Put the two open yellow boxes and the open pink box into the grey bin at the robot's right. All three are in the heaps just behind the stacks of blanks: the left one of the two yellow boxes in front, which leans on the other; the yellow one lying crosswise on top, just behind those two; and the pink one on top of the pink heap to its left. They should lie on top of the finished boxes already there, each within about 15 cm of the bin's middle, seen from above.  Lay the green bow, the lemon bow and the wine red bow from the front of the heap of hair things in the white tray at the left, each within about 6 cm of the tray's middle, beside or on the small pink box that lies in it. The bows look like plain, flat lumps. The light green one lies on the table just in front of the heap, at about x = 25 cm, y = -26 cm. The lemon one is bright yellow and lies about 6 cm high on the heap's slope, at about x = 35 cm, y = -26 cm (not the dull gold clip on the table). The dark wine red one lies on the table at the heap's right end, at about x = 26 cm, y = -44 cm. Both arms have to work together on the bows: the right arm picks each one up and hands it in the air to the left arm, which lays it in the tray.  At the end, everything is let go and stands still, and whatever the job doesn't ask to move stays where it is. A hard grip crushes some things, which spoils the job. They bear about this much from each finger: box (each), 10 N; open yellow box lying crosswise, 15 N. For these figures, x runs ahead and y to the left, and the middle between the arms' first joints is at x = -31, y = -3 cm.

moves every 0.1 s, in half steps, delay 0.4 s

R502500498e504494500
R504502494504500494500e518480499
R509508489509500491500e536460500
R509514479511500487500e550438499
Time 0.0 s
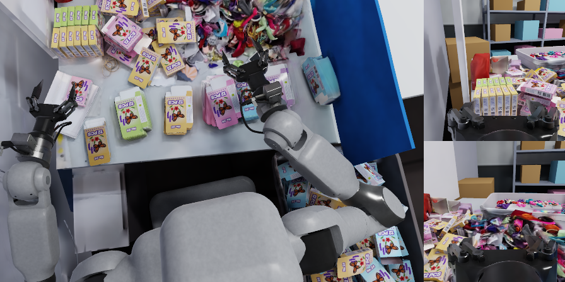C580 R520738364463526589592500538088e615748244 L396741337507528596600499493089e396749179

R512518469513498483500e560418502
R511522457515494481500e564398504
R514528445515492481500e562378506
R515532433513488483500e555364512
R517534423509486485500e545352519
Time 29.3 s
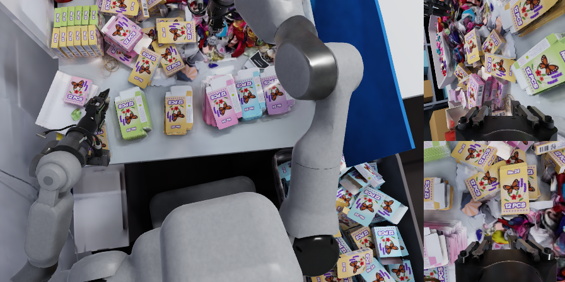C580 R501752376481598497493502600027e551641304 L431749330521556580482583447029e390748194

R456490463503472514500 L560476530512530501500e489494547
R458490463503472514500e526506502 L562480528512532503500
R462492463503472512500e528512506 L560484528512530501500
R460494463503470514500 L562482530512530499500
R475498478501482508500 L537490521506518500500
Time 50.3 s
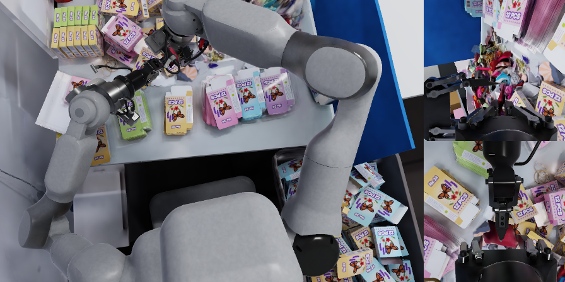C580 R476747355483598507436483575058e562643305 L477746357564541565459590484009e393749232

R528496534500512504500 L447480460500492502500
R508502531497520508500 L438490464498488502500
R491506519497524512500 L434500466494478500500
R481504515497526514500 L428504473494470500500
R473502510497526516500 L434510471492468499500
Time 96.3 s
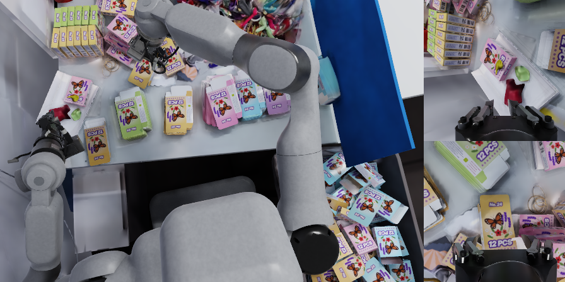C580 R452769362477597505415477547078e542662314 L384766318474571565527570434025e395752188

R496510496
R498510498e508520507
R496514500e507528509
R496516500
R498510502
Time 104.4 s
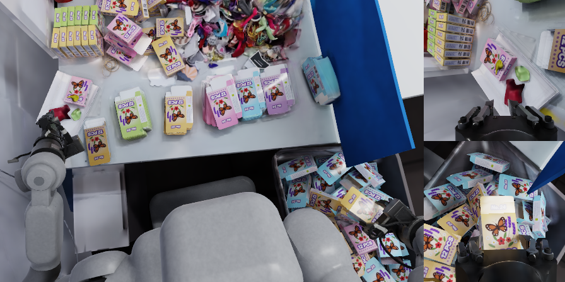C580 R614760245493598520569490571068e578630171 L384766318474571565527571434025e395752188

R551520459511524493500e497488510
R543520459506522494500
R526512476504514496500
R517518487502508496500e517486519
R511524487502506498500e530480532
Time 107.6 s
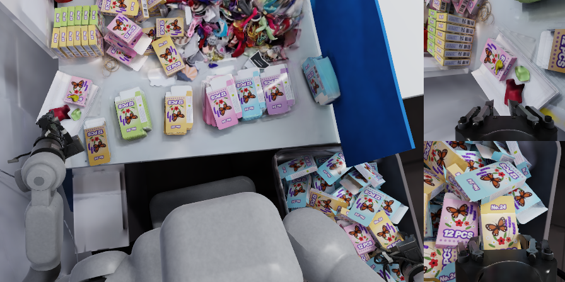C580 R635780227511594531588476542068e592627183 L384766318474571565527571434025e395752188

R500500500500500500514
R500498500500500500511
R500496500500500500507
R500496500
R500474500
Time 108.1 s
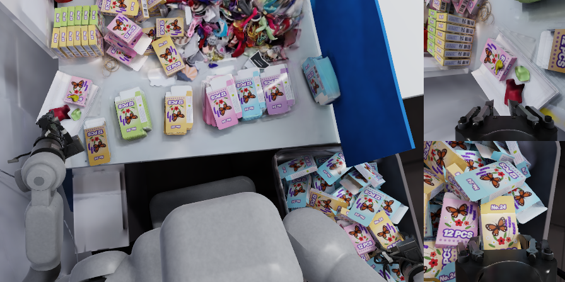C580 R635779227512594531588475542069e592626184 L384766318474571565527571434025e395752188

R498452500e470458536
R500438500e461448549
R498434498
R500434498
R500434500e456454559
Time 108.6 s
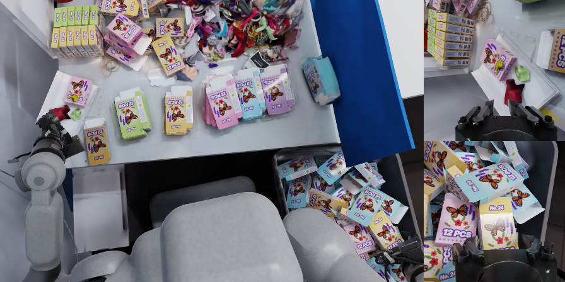C580 R635776227512594531588475541078e590624186 L384766318474571565527571434025e395752188

R500460500e481468551
R500488496
hold
hold
hold
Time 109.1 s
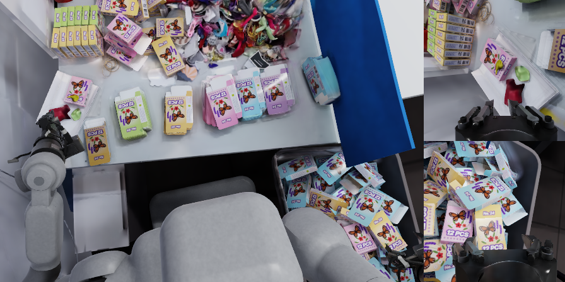C580 R635760227512594531588475541078e579613196 L384766318474571565527571434025e395752188

hold
hold
hold
hold
hold
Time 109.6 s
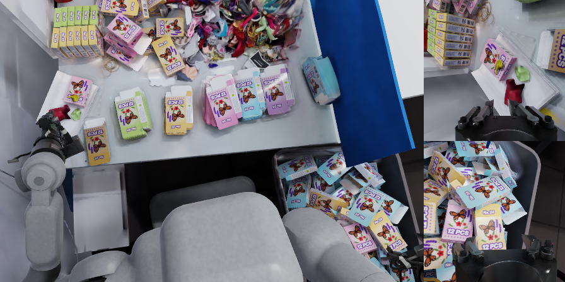C580 R635760227512594531587475542078e579612199 L384766318474571565527571434025e395752188

hold
hold
hold
hold
hold
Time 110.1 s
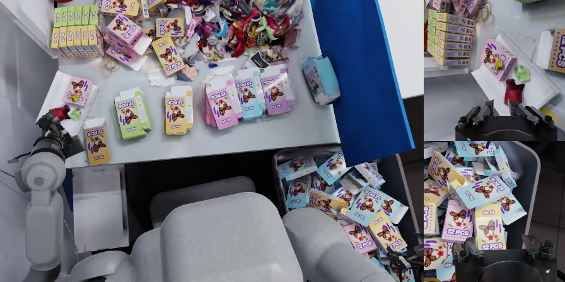C580 R635760227512594531588475542078e579612199 L384766318474571565527571434025e395752188

done
